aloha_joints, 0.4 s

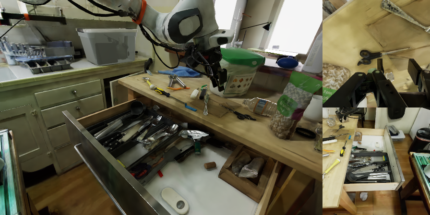R joints -18 40 -7 -76 -1 141 8, 775 -336 123, 38 -24 -89, 50 86 -2, 43. Camera 186 -619 335, 62 63 -47, 74 -67 6
[-0.307, 0.690, -0.120, -1.323, -0.020, 2.470, 0.136, 0.48]

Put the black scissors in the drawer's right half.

[-0.539, 0.802, 0.088, -1.215, 0.108, 2.608, -0.306, 0.49]
